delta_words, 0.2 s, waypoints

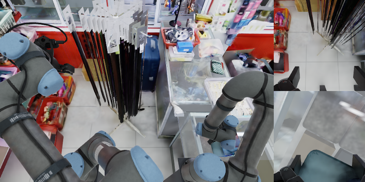R 594 1190 385, 4 100 -6, 87 0 50, 83. L -335 582 501, 1 89 45, 100 -2 1, 87. Camera 1196, 2 82 57, 100 -2 0

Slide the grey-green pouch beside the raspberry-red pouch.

R right 25 up 1 near 12 tipaway 0 open 1
